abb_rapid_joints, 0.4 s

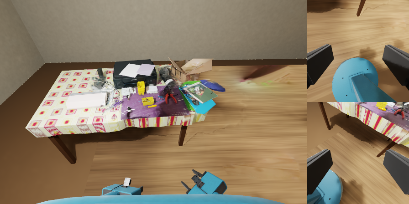R joints 85 -72 30 106 -29 -45 -147, 326 -176 179, 68 41 -61, 62 -77 17, 72. L joints -62 -99 143 -114 29 67 -32, 303 97 123, 45 -36 -82, -24 -93 28, 72. Torso joints 432. Base. Camera 60 1 933, 73 -1 -68, -1 -100 0
T_ROB_R: MoveAbsJ [85.0,-71.6,30.5,106.3,-29.1,-44.9,-147.4], vmax, fine, tool0;
T_ROB_R: g_MoveTo 72.0;
T_ROB_L: MoveAbsJ [-62.4,-99.0,142.8,-114.2,29.3,66.7,-32.2], vmax, fine, tool0;
T_ROB_L: g_MoveTo 72.0;
Set_torso [431.6];
Set_base [0.0,0.0,0.0];

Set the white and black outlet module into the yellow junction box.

Set_base [19.5,4.7,0.0];
